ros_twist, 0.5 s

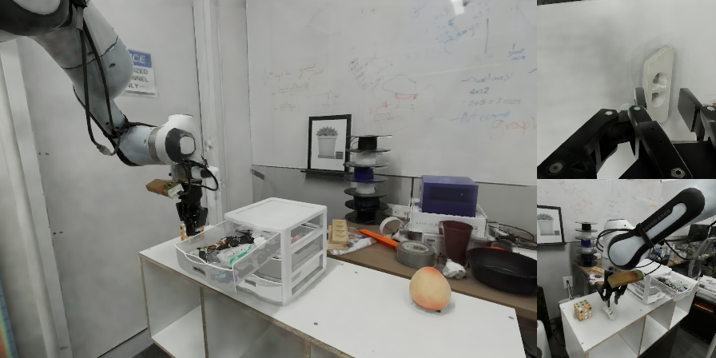R 659 271 69, 0 0 -100, 7 100 0, 36. Camera 222 -392 366, 76 63 -18, 63 -78 -3

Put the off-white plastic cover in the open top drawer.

twist: {linear: {x: 0.004, y: 0.009, z: -0.082}, angular: {x: 0.00, y: 0.00, z: 0.02}}
gripper: {position: 0.060}
